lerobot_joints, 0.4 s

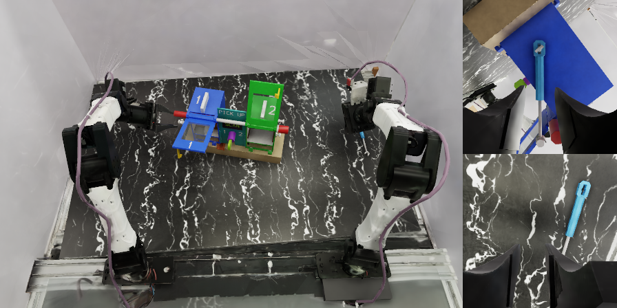R joints -12 108 76 -27 -9 -21, 435 -381 78, 53 5 -84, 20 -98 6, 31. L joints 8 122 94 -45 51 -62, 450 218 136, 29 -75 -60, 78 -18 60, 33. Camera -184 18 967, 51 1 -86, -2 -100 -3
{"right_j1.pos": -12.0, "right_j2.pos": 108.2, "right_j3.pos": 76.2, "right_j4.pos": -26.7, "right_j5.pos": -9.3, "right_j6.pos": -21.4, "right_grip.pos": 35, "left_j1.pos": 8.1, "left_j2.pos": 122.4, "left_j3.pos": 93.7, "left_j4.pos": -45.2, "left_j5.pos": 51.3, "left_j6.pos": -62.4, "left_grip.pos": 37}

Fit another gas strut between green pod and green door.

{"right_j1.pos": -15.4, "right_j2.pos": 119.4, "right_j3.pos": 93.1, "right_j4.pos": -40.5, "right_j5.pos": -6.9, "right_j6.pos": -17.8, "right_grip.pos": 33, "left_j1.pos": 8.1, "left_j2.pos": 122.4, "left_j3.pos": 93.7, "left_j4.pos": -45.2, "left_j5.pos": 51.3, "left_j6.pos": -62.4, "left_grip.pos": 37}
